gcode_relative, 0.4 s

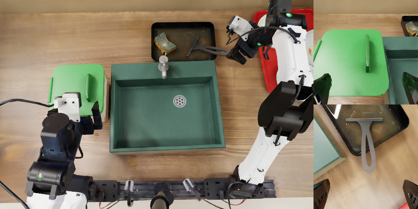R 485 -277 150, 31 35 -89, 83 -55 8, 93. L 248 236 223, 85 1 -53, 2 -100 1, 93. Camera 30 4 900, 31 1 -95, -2 -100 -1

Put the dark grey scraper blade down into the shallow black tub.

T1 G91 G1 X1.0 Y0.3 Z-1.8 A-0.1 B-0.1 C0.2 S93.8
T2 G91 G1 X0.5 Y-0.1 Z-1.0 A0.1 B-0.2 C-0.3 S93.8
